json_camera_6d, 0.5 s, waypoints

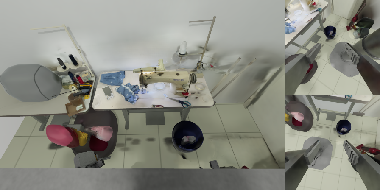R 297 336 625, -4 16 99, 99 -16 6, 46. L -154 330 651, 64 13 75, 49 69 -54, 51. Base. Camera 1045, -4 -60 -80
{"right": {"position": [0.297, 0.336, 0.625], "rotation": [-0.164, -0.974, 0.156, 0.986, -0.156, 0.063], "gripper": 0.046}, "left": {"position": [-0.154, 0.330, 0.651], "rotation": [0.588, -0.716, -0.377, 0.490, 0.686, -0.538], "gripper": 0.051}, "base": [0.000, 0.000, 0.000]}

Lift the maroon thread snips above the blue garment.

{"right": {"position": [0.297, 0.335, 0.625], "rotation": [-0.164, -0.974, 0.156, 0.986, -0.156, 0.063], "gripper": 0.044}, "left": {"position": [-0.154, 0.331, 0.651], "rotation": [0.588, -0.716, -0.377, 0.490, 0.686, -0.538], "gripper": 0.050}, "base": [0.025, 0.000, 0.001]}
